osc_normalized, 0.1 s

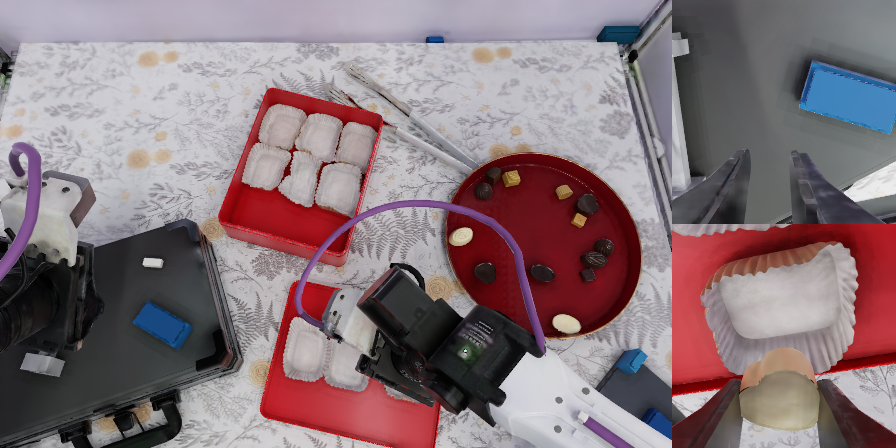R 191 -109 81, 8 20 -98, 90 -44 -1, 34. L 259 256 229, 51 -13 -85, -25 -97 -1, 17. Camera 146 -1 755, 34 -2 -94, -3 -100 1

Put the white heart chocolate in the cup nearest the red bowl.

[-0.002, 0.005, -0.010, -0.002, -0.002, 0.004, 0.49, 0.000, 0.000, 0.000, 0.000, 0.000, 0.000, 0.60]
